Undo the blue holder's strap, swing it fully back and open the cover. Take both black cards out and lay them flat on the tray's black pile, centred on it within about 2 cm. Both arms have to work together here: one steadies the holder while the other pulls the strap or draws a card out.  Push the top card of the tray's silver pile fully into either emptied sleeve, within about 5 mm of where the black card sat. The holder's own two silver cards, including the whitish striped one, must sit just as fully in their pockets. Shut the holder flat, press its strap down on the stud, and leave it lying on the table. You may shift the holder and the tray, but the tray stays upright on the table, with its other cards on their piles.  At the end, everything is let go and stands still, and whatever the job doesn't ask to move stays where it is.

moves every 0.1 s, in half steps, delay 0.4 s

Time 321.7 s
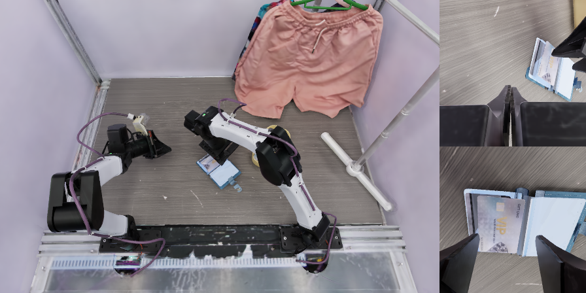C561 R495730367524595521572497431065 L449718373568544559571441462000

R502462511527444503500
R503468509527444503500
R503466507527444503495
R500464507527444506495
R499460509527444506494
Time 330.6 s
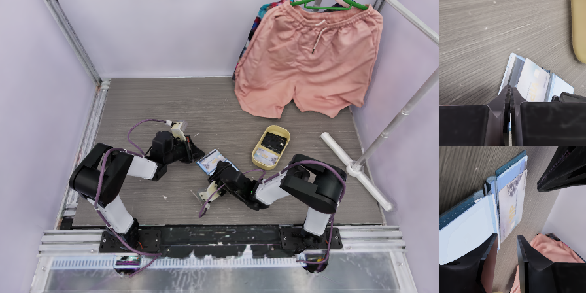C561 R495732360443554563464416539023 L480730375567544559572441463000

R477490516 L506510502
R477492516 L506514502
R479490513 L506520499
R482490509 L502526497499502502500
R484488509 L501528496
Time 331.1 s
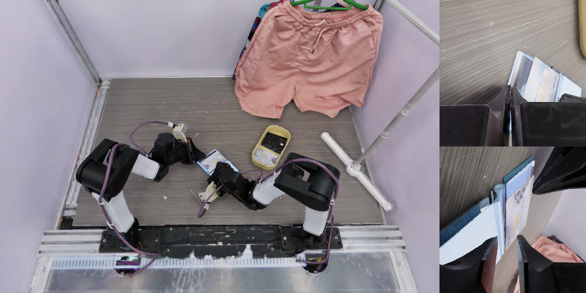C561 R494735361444554562463416540023 L481734376567544559572441462000

R484488509 L498528492496502507500
R484488509 L495528489493502507500
R484488509 L493528488493502507500
R487490508 L493528488493502507500
R492494504 L493528488493502507500
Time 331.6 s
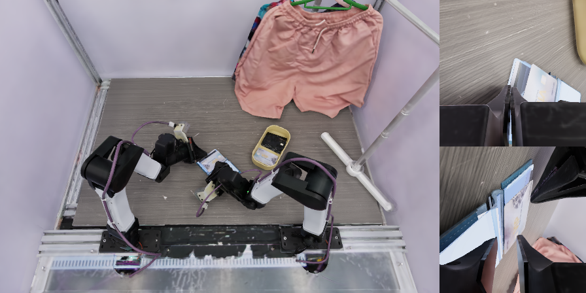C561 R493735361444554562463416539023 L482734377569540560570441460000

L493528488493502507500
L492526487493500507500
L492526487493500507500
L492526487493500507500
L492526487493500507500
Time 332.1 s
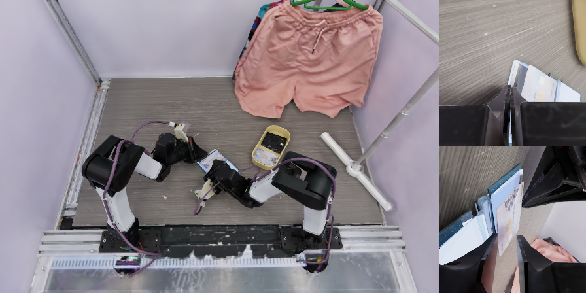C561 R491733362443553563464415539023 L483734378569540560569441459000

L492526487493500507500
L493526486493500507500
L493526486493500507500
R500504500500502500495 L493526486493500507500
R501508498500502500495 L493526486493500507500
R502510497500502500494 L493526486493500507500
R506508499501502503494 L493526486493500507500
R506502499502502504494 L493526486493500507500
R506500499502502504494 L493526486493500507500
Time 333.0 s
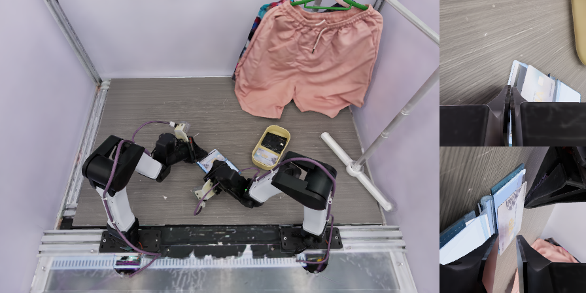C561 R491734362444554562463416540019 L483734378569540560569441459000

R507502497502502504495 L493526486493500507500
R508504496501502503495 L493526486493500507500
R509506497502502501495 L493526486493502507500
R511506495500502500495 L493526486493500507500
R511506495 L493526486493500507500
